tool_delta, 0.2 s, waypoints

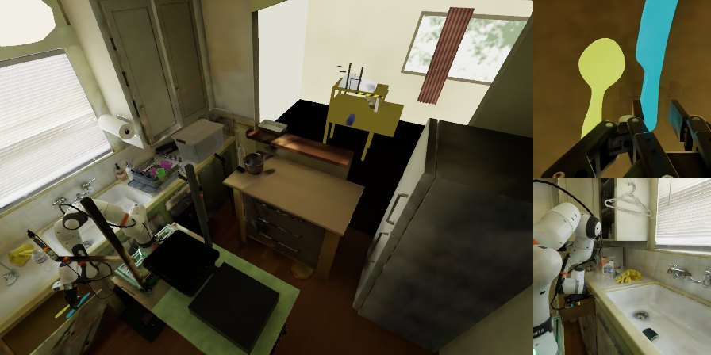R -1292 1732 710, -8 91 -41, 94 -7 -35, 31. Camera 1755, 0 64 76, 100 0 0

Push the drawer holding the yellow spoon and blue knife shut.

R500500487500500500499
